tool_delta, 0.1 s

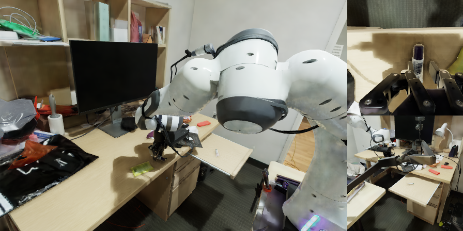R -20 574 747, -7 100 5, -60 0 -80, 34. Camera 590, 4 42 91, 99 -10 0

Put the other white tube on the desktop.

R501498499501500501506
